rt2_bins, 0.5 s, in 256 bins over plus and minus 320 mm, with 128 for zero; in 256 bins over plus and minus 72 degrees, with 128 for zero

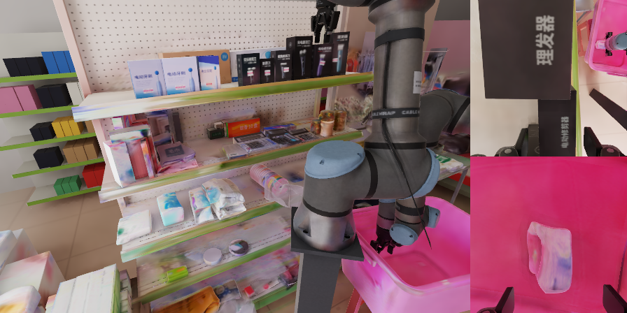R 365 -38 -736, -10 -7 -99, -57 82 -1, 85. L 608 291 150, -2 1 -100, -84 -54 1, 57. Camera -504 397 146, 88 22 -43, 23 -97 -5

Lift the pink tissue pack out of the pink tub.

0 128 128 128 128 128 128 8 128 128 138 128 128 128 87
